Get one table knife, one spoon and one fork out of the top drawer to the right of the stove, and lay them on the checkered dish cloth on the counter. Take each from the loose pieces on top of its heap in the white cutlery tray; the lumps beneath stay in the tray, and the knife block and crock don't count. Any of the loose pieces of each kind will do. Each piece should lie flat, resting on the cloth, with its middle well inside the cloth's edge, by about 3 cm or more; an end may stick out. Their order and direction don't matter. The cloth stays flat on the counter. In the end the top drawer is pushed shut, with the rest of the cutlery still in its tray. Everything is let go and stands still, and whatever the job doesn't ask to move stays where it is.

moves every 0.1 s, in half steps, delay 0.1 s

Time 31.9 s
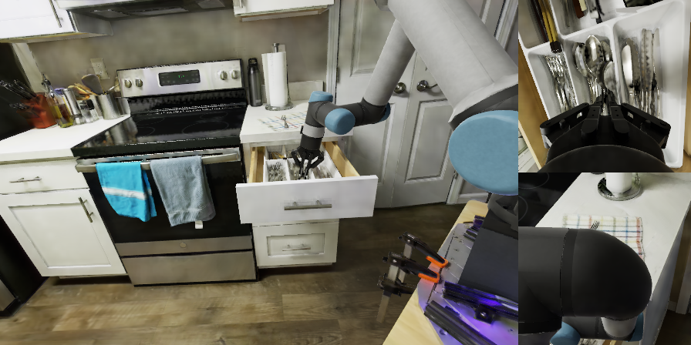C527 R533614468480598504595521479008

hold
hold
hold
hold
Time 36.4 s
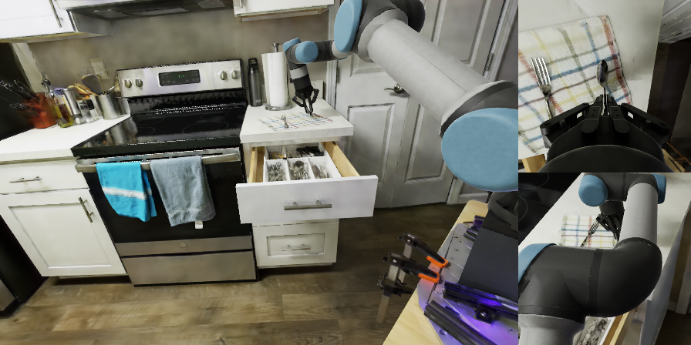C527 R553571542526597500597474497008

R504528500498502500522
R504520498498502500522
R504516498498500500522
R502514500498500500512
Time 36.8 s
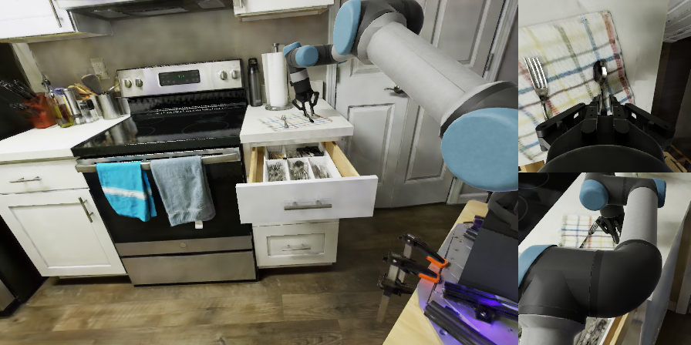C527 R554575543526597499597474497024

R502510500
R502510500
R502508500
hold
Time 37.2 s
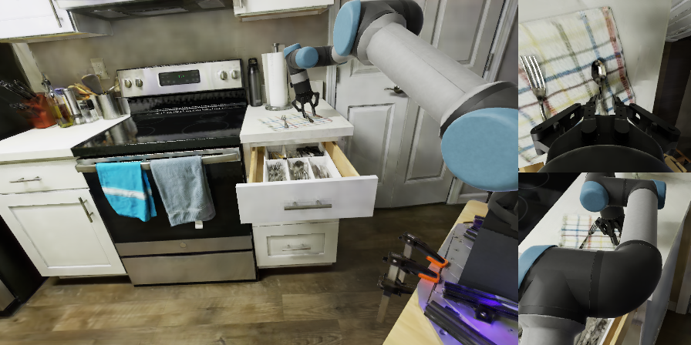C527 R554576542526597499597474497030

hold
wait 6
R500484498
R500468496
R498450464500500504500
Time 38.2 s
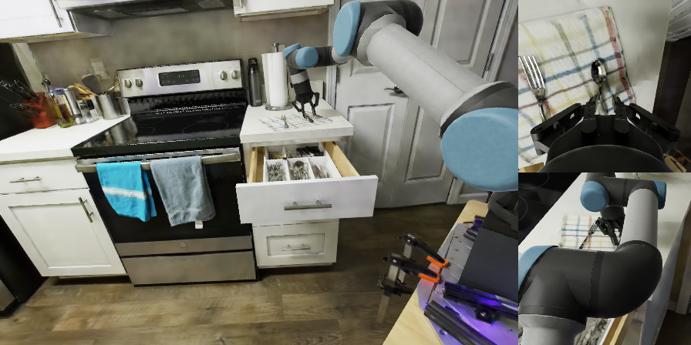C527 R554576542526597498597474497030

R497442434503502508500
R497452390503502512500
R497470370503504514500
R498484354502502516500
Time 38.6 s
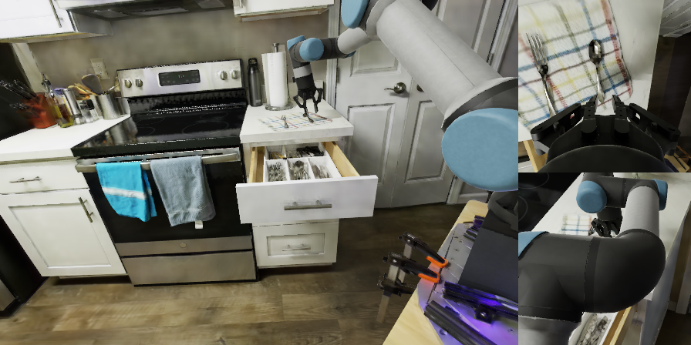C527 R554570529521598498598479496030

R496484354504504518500
R496486354504502516500
R496486354504504516500
R496486354504504516500
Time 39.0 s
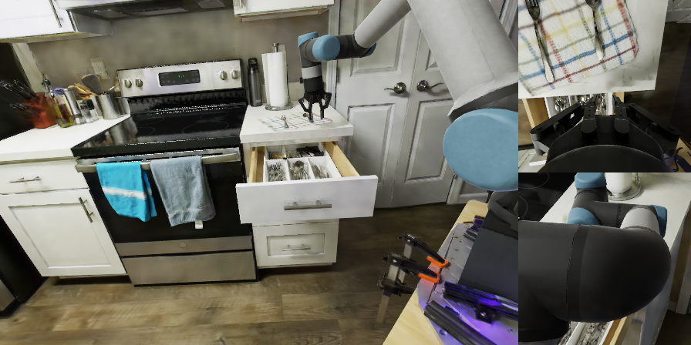C527 R554569502511599498599489494030

R496488354504504518500
R496488354504504516500
R496490354504504516500
R496490354504504516500
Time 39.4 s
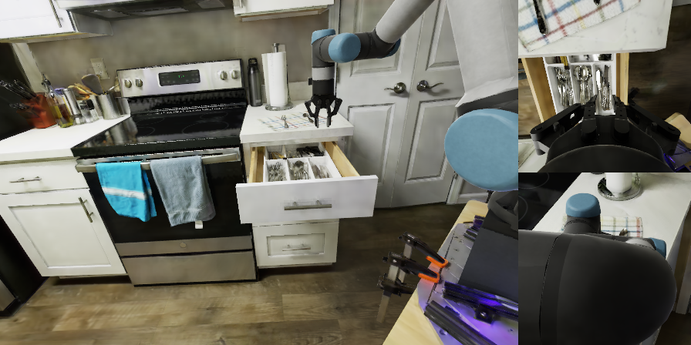C527 R553569475501600499600499491030

R497492352504502516500
R497526370501502514500
R497558384501502514500
R497604434501502508500
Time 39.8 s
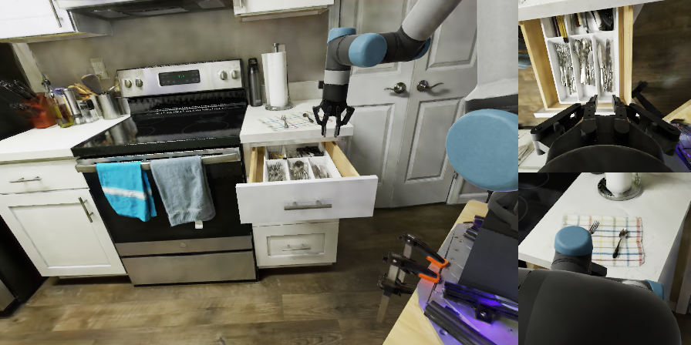C527 R553570452493600500599507490030

R499626470
R500632504
R500622504
R500588504
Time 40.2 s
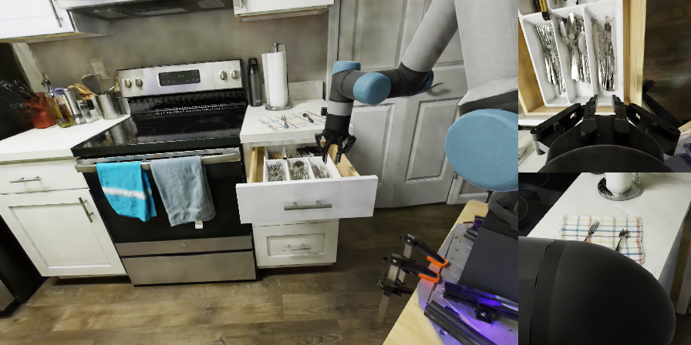C527 R553594444490599500599510489030

R500564502
R498530502
R498518502
R498504502
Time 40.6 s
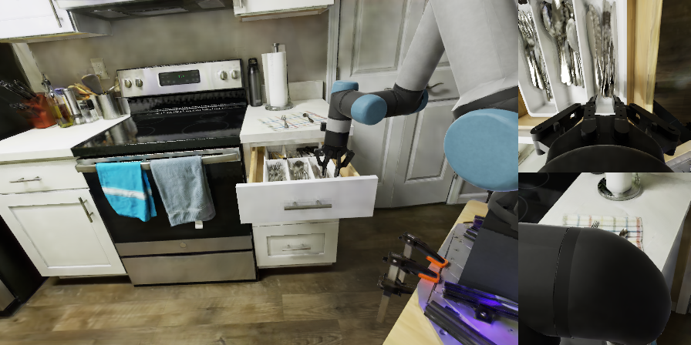C527 R553605445490599500599510489030

R498504500
hold
hold
hold
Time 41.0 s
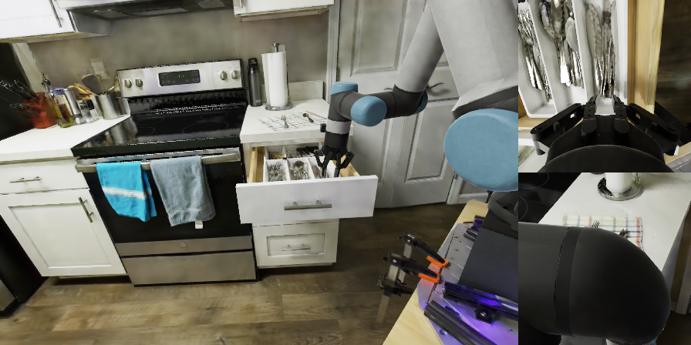C527 R553605445490599500599510489030

hold
R500514500
R500530500
R500542500
R500542502
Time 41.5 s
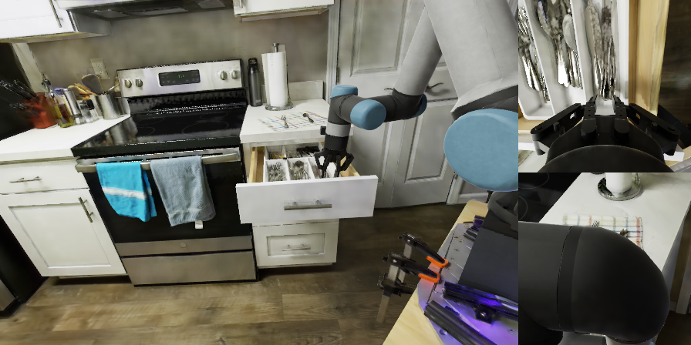C527 R553609445490599500599510489030

R500534502
R500524500
R500514500
R500512500
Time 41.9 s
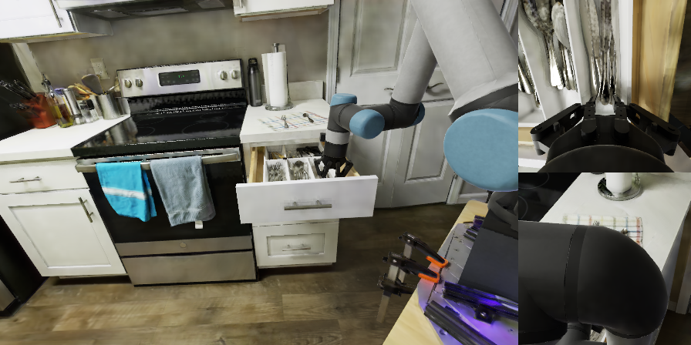C527 R553614445490599500599510489030

R500510500
R500510500
R500508502
R500506502
